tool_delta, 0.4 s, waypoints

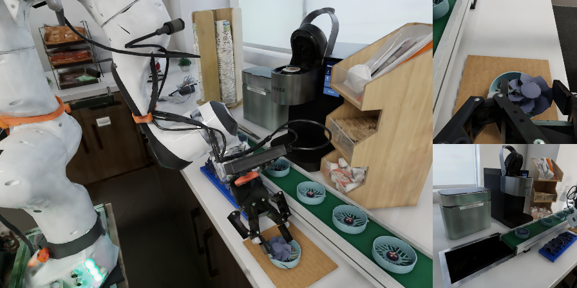R 82 444 363, 38 57 -73, -87 -3 -48, 50. Camera 488, -5 48 88, 100 10 0

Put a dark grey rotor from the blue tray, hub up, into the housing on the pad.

R503485504502503502459
